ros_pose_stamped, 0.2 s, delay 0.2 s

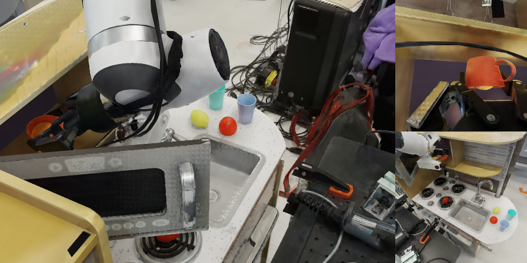R 723 133 292, 79 25 -57, -32 95 -2, 57. Camera 212 517 816, 38 -65 -66, -86 -51 0
pose: {position: {x: 0.7228, y: 0.1332, z: 0.2917}, orientation: {x: -0.146, y: 0.872, z: 0.065, w: 0.462}}
gripper: {position: 0.0573}

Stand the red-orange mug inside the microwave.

pose: {position: {x: 0.7402, y: 0.1369, z: 0.2696}, orientation: {x: -0.140, y: 0.877, z: 0.072, w: 0.453}}
gripper: {position: 0.0172}
